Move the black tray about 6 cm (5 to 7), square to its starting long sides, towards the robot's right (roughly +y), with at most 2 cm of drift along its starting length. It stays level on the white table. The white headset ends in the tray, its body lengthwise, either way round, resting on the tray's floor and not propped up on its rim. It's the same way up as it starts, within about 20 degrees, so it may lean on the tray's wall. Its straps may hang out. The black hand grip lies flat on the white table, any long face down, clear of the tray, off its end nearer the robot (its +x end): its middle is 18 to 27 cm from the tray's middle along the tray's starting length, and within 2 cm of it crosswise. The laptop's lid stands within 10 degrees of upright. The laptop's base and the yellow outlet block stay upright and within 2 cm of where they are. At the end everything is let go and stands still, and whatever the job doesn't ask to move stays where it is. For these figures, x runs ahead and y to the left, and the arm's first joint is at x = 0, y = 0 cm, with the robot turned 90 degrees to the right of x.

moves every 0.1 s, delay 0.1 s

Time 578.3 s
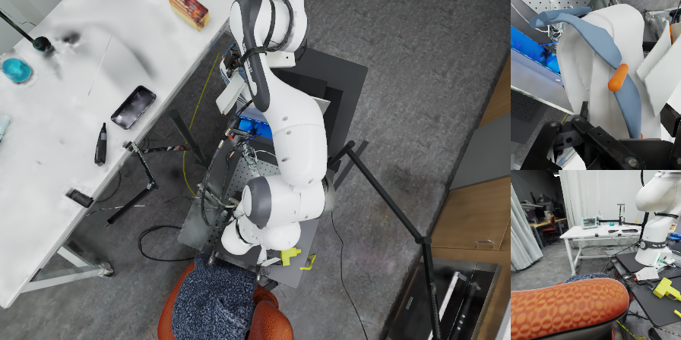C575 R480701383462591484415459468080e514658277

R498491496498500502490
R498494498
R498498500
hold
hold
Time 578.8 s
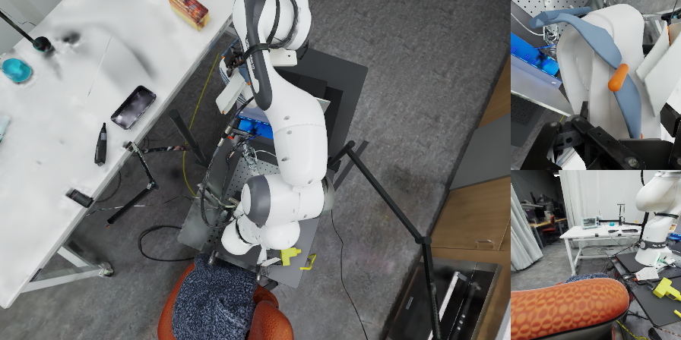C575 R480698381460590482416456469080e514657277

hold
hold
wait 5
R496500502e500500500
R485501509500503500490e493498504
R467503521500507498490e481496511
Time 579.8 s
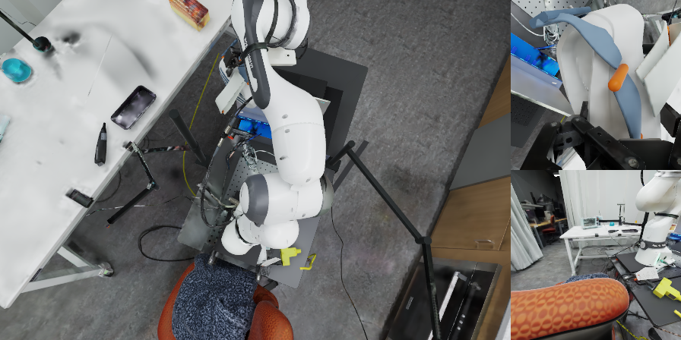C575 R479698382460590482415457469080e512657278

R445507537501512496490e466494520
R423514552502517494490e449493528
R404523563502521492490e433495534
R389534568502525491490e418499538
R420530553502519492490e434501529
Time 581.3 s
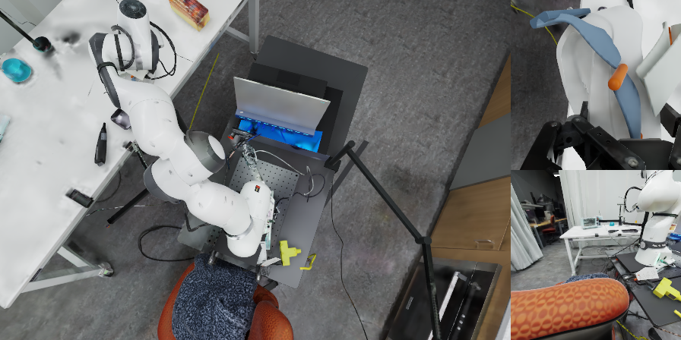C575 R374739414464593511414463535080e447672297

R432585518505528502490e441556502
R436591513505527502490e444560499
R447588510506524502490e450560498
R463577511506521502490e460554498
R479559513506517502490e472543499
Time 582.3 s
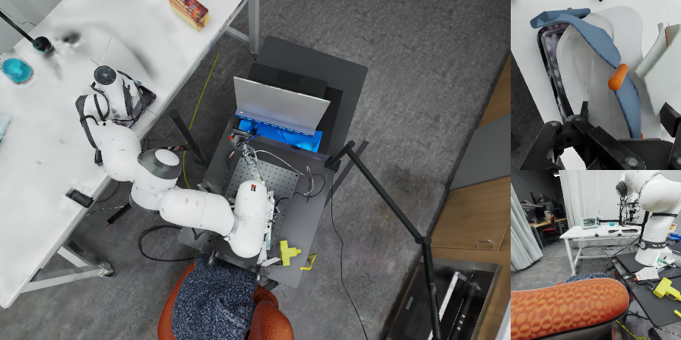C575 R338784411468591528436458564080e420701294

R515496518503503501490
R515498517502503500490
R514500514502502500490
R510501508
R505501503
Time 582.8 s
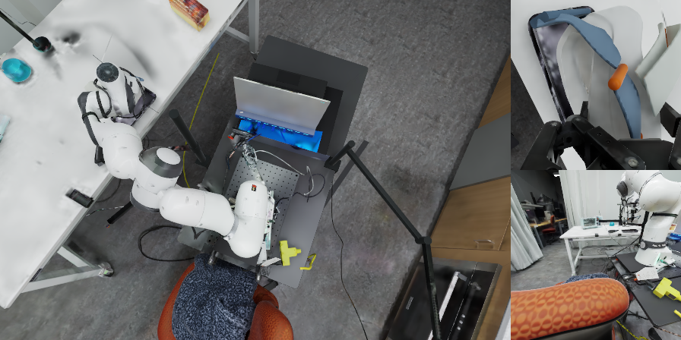C575 R341783415468590531438456565080e420701295

R501502497
R500503495
R501502496
R502500497
R503499498
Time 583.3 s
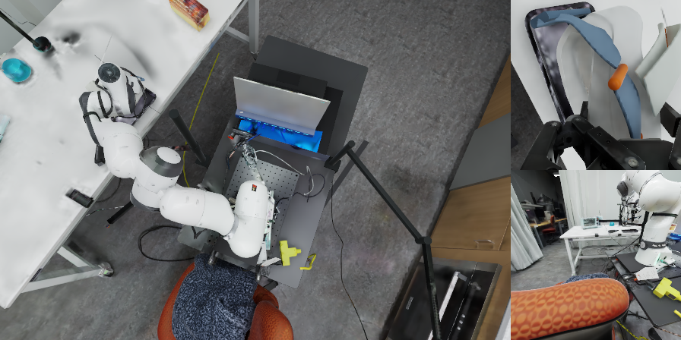C575 R341784416468589531439455565080e420701296

R502498498
R502498498
R502497498
R501497498
R501498499
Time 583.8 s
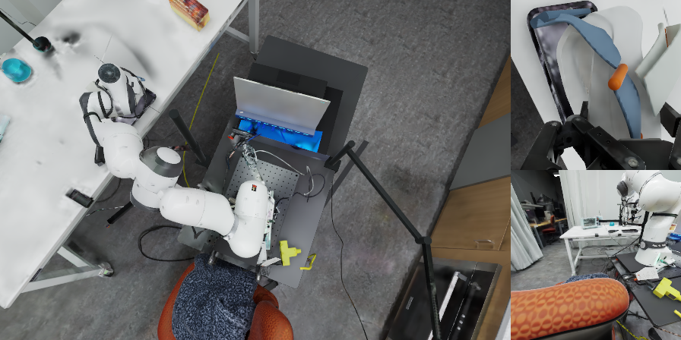C575 R342784416468590531438456564080e420701295

hold
hold
hold
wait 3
R498515500497499504490
R497528500495497508490
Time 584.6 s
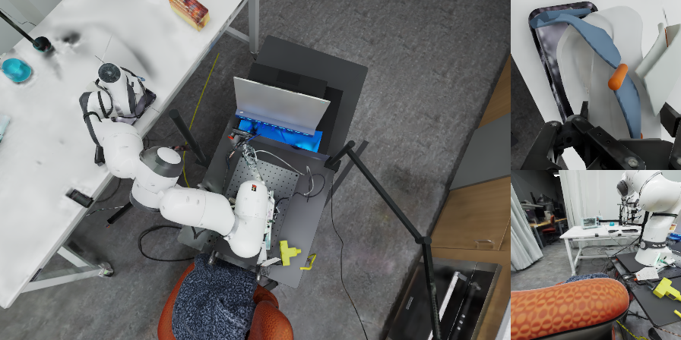C575 R342783415468590531438456564080e421700296

R495536500493496511490
R496535503493497512490
R497523505495498509490
R496517506498500507490
R494515505499501505490
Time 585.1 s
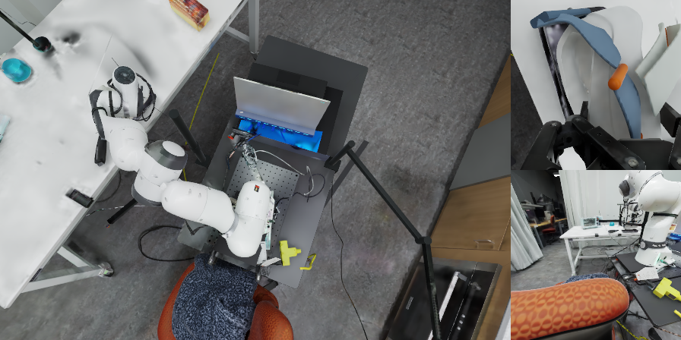C575 R343795414460589523438456565080e422702300

R493516504500501504490
R494514505500501503490
R496515507500501503490
R498515508500501503490
R498516509500502503490
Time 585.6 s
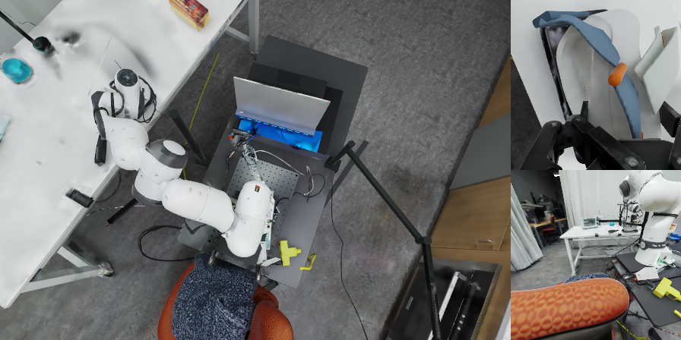C575 R341798413459588522438455564080e422702301

R498515509500502503490
R498516509500502503490
R497515509
R497513509
R497511509
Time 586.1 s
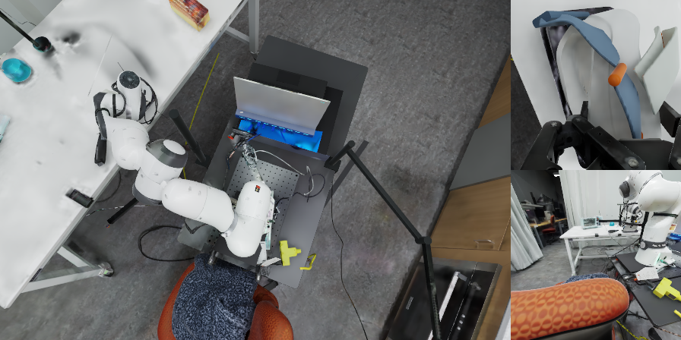C575 R342800413458588522439455565080e421704302

R497509510
R497508509
R497508509
R497506508
R496502505
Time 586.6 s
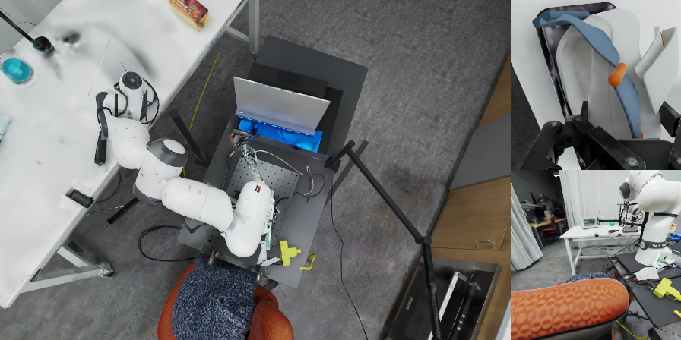C575 R342802414457588522440454566080e421705303

R497501502
R498501499
R499501498
R500501498
R500501498
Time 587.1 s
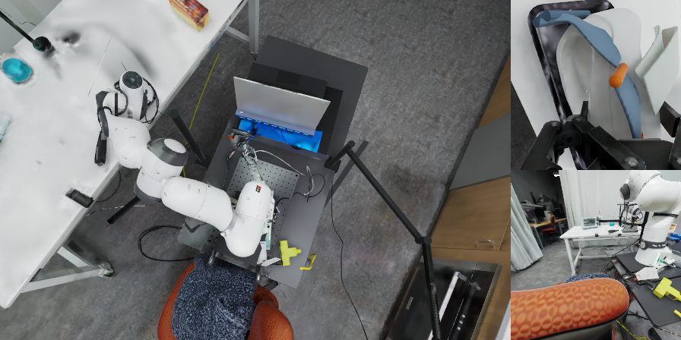C575 R341803416457587523441453565079e421707304

R500501498
R500501498
R500501498
R500501498
R500501498
R500501498
R500501498500500499514
R500501498500500499508
R501501498500500499508
R501501499
R506497499
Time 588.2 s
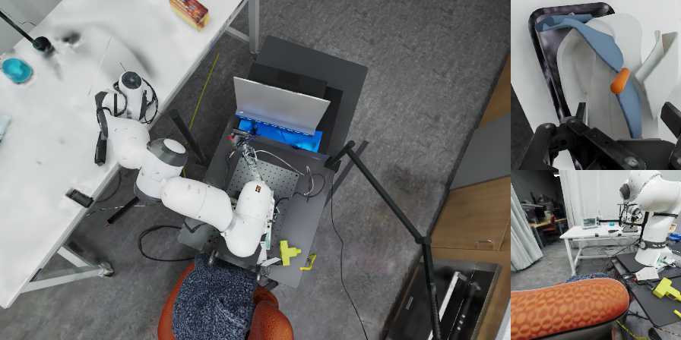C575 R340802415456587523440453565088e421707303

R510494499
R515486496
R519480492
R527460486
R534443481
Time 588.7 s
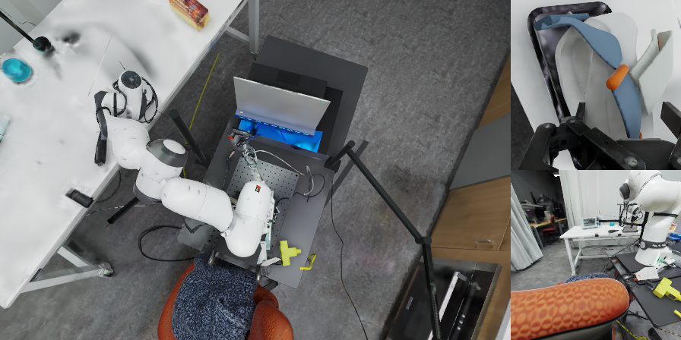C575 R341800415456587524441452565088e421704302

R534427479
R532419478497499499500
R526443477495499499500
R521469478494499499500
R518493482494499498500
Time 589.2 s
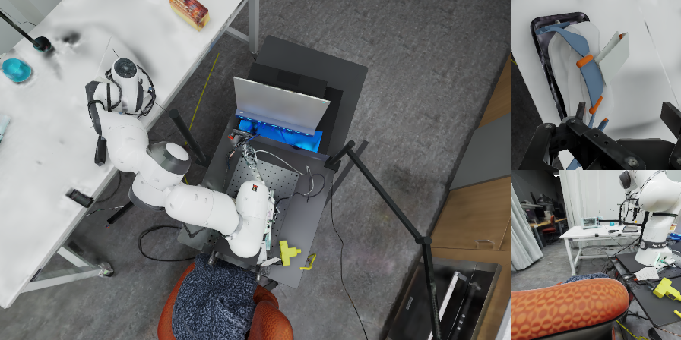C575 R346775414455585527442449564088e426690295

R516506486495499497500
R514508488496499496500
R512505490497499497500
R509501492497499498500
R506497494
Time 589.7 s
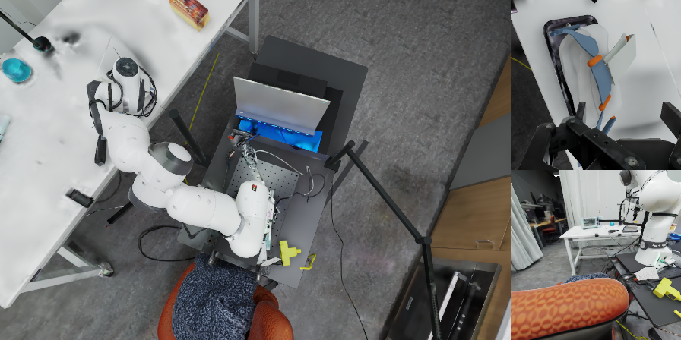C575 R349775411457587524441452565088e428687294

R504495496
R502495498
R500498499
hold
R499502501
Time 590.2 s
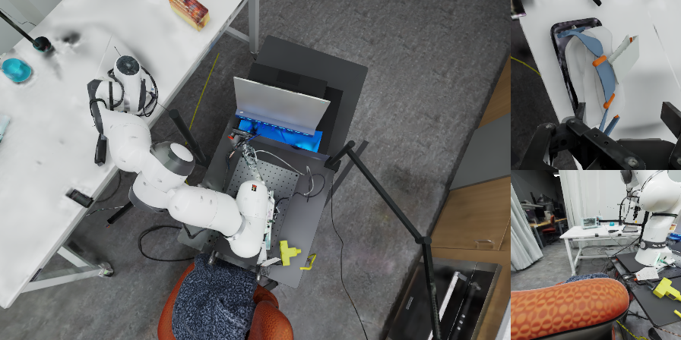C575 R351774410457587522440454566088e430685294

R499502502
R499502502
R499501503
R499501503
R499501503
R499501503
R499501503
R499501503
R499501503
R499501503
R499501503
R499500503
R499499503
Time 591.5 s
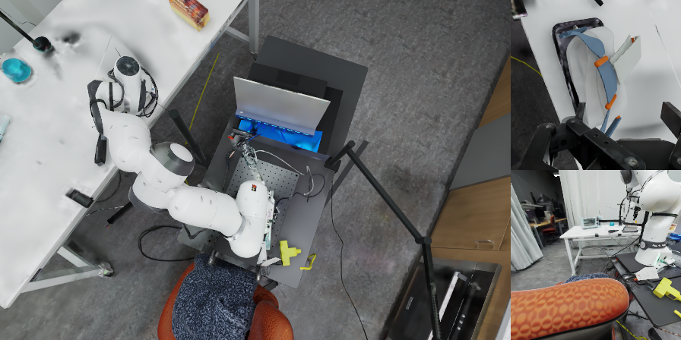C575 R351775409457588522440454566088e430685294

R498499503
R499499503
R499499502
hold
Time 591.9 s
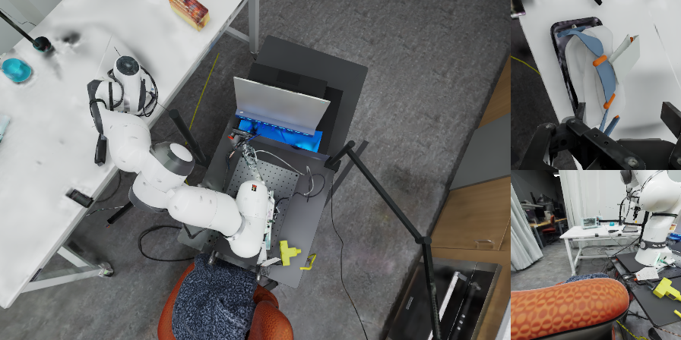C575 R351774410457588522440454565088e429686294

done
